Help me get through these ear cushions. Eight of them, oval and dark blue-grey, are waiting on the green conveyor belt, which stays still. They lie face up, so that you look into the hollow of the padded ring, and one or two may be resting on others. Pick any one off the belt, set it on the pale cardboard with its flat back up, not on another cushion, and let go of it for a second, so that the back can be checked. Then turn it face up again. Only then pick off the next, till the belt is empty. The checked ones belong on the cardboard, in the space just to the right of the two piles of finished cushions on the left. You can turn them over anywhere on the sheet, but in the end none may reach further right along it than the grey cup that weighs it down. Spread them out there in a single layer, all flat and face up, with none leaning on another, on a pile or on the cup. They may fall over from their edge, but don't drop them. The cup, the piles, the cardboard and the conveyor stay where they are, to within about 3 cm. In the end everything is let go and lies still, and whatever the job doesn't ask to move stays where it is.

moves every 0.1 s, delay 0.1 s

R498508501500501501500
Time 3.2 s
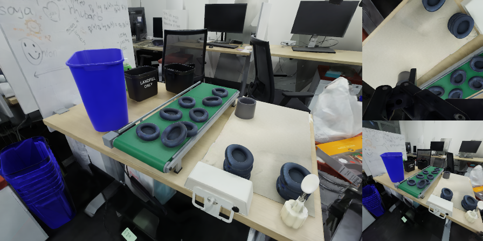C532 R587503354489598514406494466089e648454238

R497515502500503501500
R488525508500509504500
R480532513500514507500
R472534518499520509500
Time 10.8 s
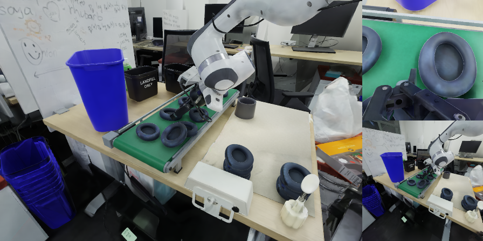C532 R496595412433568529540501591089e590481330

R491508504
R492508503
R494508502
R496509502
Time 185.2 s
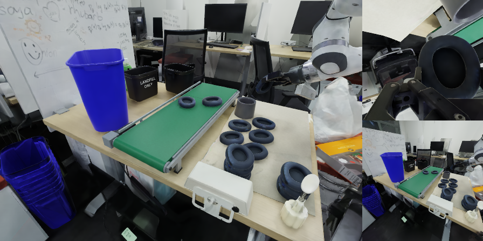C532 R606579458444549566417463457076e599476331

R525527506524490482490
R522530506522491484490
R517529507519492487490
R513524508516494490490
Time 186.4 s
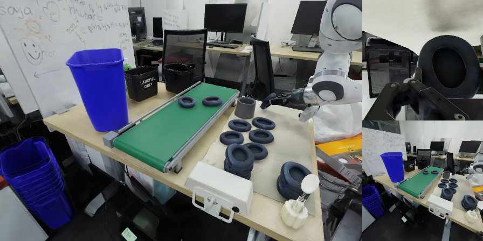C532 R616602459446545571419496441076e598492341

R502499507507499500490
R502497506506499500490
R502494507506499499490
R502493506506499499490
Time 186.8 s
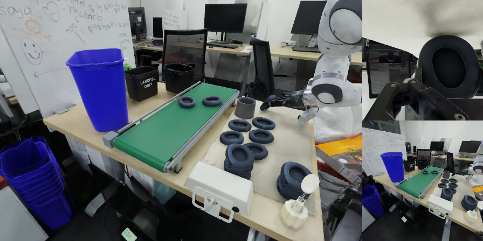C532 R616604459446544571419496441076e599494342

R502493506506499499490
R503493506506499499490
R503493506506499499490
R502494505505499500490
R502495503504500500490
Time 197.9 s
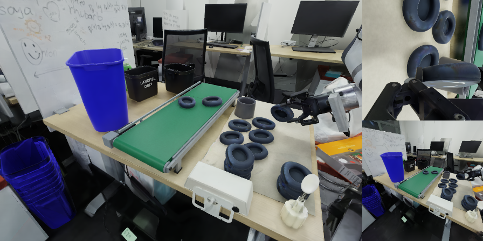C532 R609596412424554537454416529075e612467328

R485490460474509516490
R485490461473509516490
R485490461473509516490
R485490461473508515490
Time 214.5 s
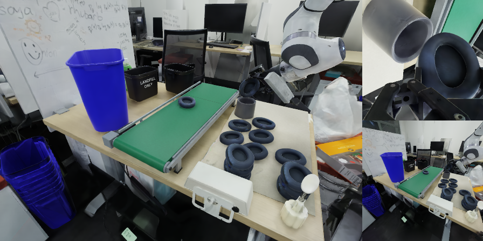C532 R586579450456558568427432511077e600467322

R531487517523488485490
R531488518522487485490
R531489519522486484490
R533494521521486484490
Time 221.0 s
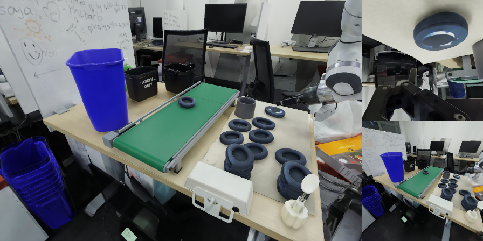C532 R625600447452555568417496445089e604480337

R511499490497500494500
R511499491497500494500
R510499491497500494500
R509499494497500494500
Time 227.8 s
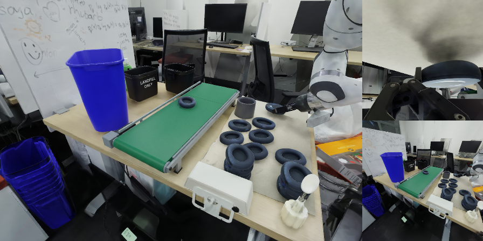C532 R625610449463563568411497455077e600486339

R493485477485517510490
R493491476484518511490
R493494476484519512490
R493494477485519512490
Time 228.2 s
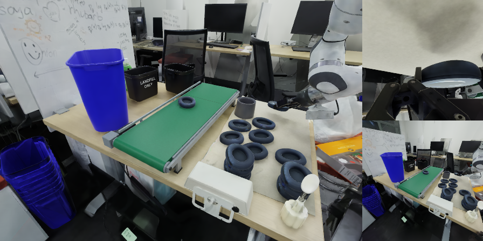C532 R624605444469570565405483473077e600479333

R493492478486519513490
R493491478486520514490
R494491478487520515490
R494491478487520515490
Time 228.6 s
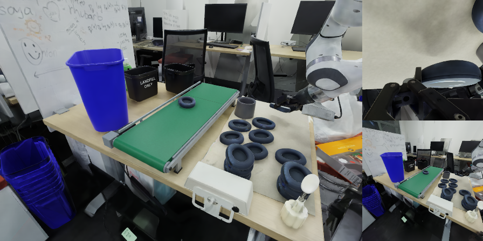C532 R622604437472575561405468497077e601473330

R494491478488520515490
R494491479488520516490
R494491480488519517490
R495491480489519517490
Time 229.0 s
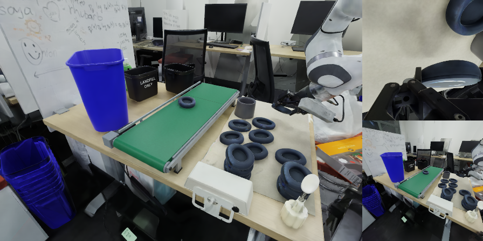C532 R620602431473578557413455520077e603469326

R496491480489519518490
R497491480489519518490
R497491480489519519490
R496491481489519519490
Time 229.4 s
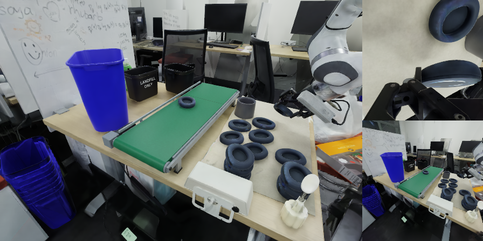C532 R618600425470579554428444541077e607464322

R496491481490518520490
R495491481490517520490
R494491482490517522490
R493491482490516523490
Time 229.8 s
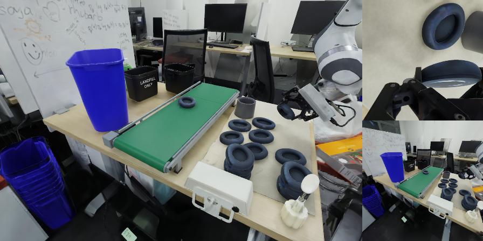C532 R617598420466578552448438559077e610460319

R493491482490515524490
R493492482490515524490
R493492483489515524490
R492492483489514525490
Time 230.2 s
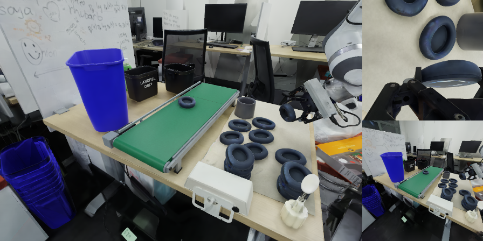C532 R615596415459575551473436572077e615457316

R492492483489513525490
R493493483489513525490
R493493483489513525490
R493494484489512526490
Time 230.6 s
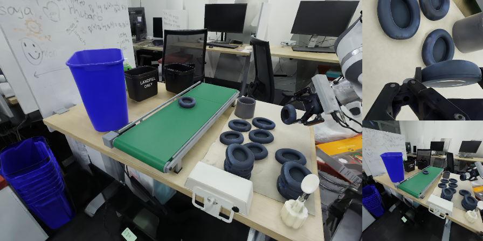C532 R613595409449570551498440580077e618456314

R493494484488511526490
R494495485488510526490
R494496485488510526490
R494497486488510527490
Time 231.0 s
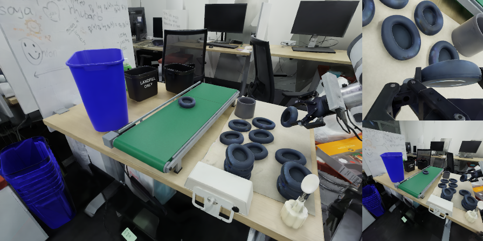C532 R611594405439562550520451585077e622455314

R495499486487509527490
R496502486487508527490
R497505487486507527490
R497507487486506527490
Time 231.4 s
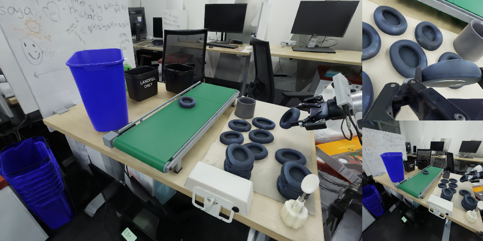C532 R609592400430550550539467586077e625456316

R497510488486505527490
R497511488486504527490
R499517492488502521490
R501521496491501514490
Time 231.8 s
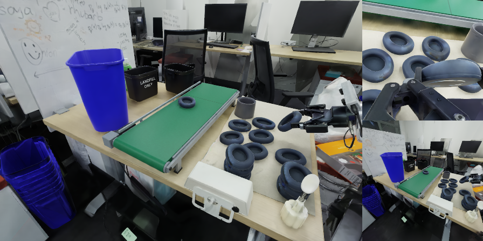C532 R607592395422537550549488586077e627459321

R502521501494500509490
R501519504495500507490
R502516507496500506490
R503515508497500505490
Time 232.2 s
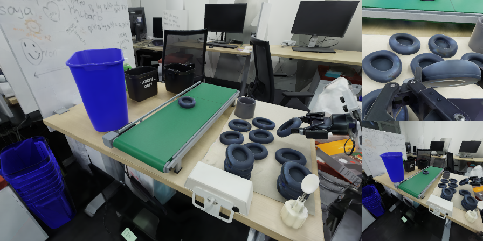C532 R607597392419534548550496586077e628464327

R504515508498500505490
R504515508498501504490
R504514508498501504490
R504511508499501504490
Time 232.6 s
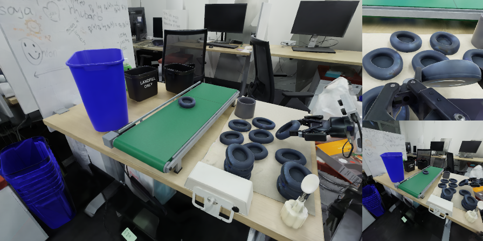C532 R607600392419533547550498587077e628466329

R504508509499501504490
R505506509500501503490
R505505509500501503490
R505505508500501503490
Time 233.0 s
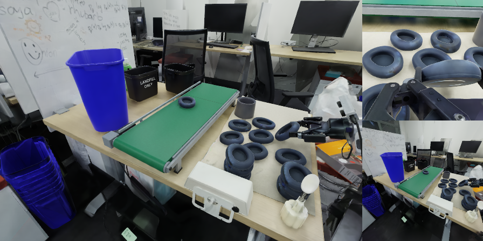C532 R607601392418533547549498587077e628467331

R504505507499501503490
R503505505
R501503503
R500501502
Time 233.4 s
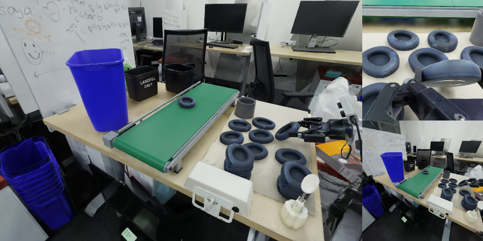C532 R608602394418531547550499587077e629469333

hold
R499498500
R499497500
R500498499
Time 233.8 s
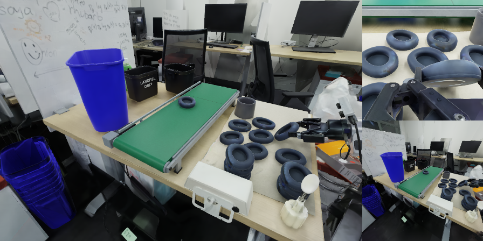C532 R608602395418531547550500587077e629470333

R500498499
R500498499
R500498499
R500498499
R500498499
R500498499
R500498499
R500498499
R500499498
R500499498
R500500498
hold
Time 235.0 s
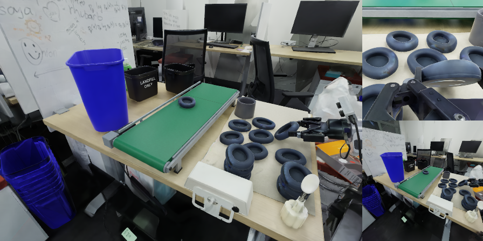C532 R608602395418531548550500587077e629470333

hold
hold
hold
R501501500500500499514
R501501500500500499513
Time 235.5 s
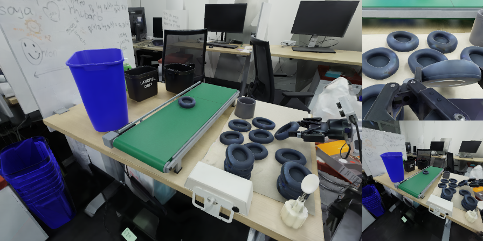C532 R608602394418531548550500587077e629470333

R501501500500500499513
R500501500500500499505
hold
hold
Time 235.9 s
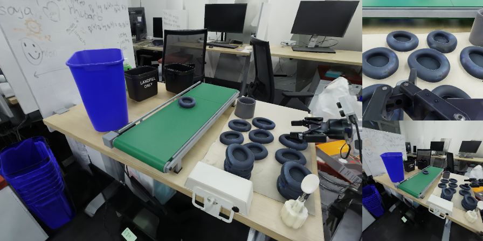C532 R608602395418531548550500586089e629469333

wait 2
R499493500
R499485500
R493474502499501500500
R487466504497501500500
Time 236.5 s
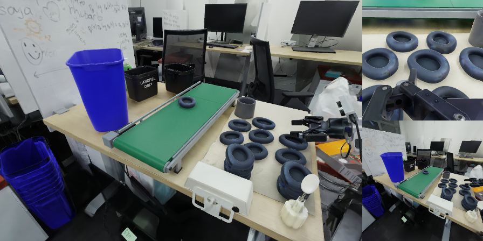C532 R608600395418531548550500586089e629468331

R475471507495502500500
R465479510493503500500
R458488513492504499500
R454494514491504499500
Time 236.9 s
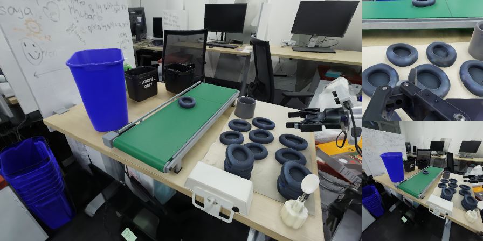C532 R601593398419534548552503585089e626461324

R454497515491504499500
R456497516491505499500
R457497518492506498500
R457496521492506498500
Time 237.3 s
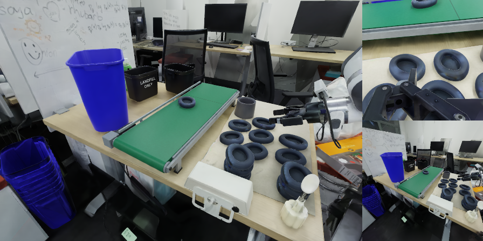C532 R587592401422540549556509582089e620458319

R456496522493506497500
R456497523493506497500
R456497524494506497500
R456498524494506497500
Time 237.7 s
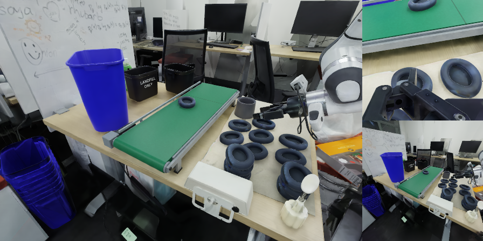C532 R575591405427547550562513577089e615457316

R456498525494506496500
R455499525494506496500
R454500526495507496500
R454502527495507496500
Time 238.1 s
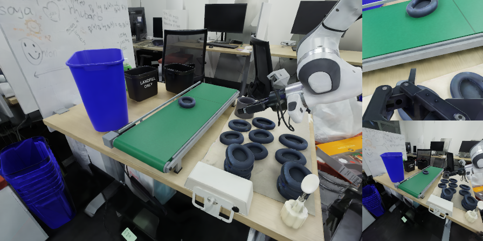C532 R562588410433553552567514573089e610457314

R453505527496507495500
R453508529496507495500
R453510529496508494500
R452511530496508494500
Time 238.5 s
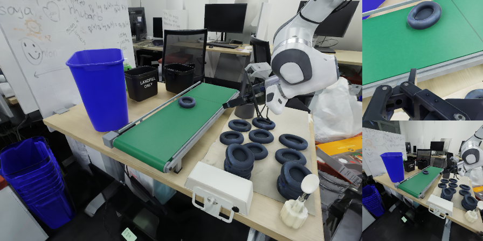C532 R550586415440558554573513567089e604459313

R452511531497508494500
R451511531497508493500
R451511532498509493500
R452511531498509493500
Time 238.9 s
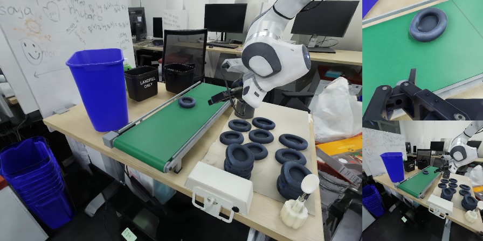C532 R537585419448564557579510560089e596464315

R463513527499506495500
R468514527500506495500
R474514526500506495500
R476512526500506496500
